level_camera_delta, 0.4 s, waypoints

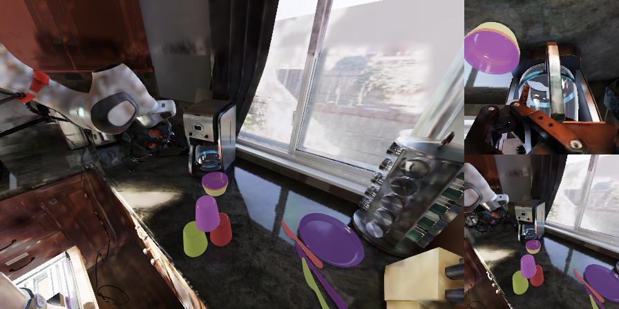R -224 292 587, 24 87 43, -84 -4 55, 87. Camera 504, 0 48 88, 100 0 0

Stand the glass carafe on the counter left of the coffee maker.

R509495503504498491500
